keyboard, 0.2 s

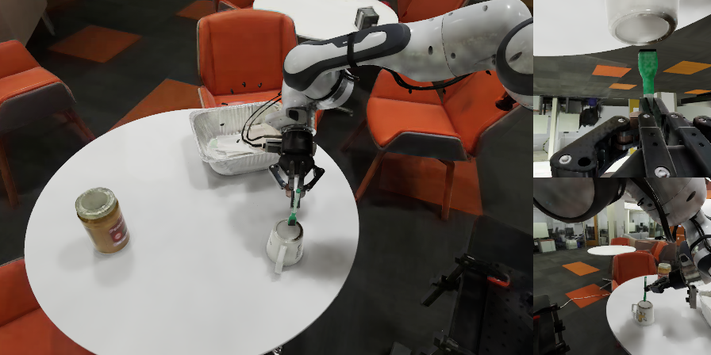R 105 590 503, -3 50 -86, 100 -1 -4, 9. Camera 769, 5 71 70, 100 -7 0

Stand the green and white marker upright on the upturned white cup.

> f5 x9
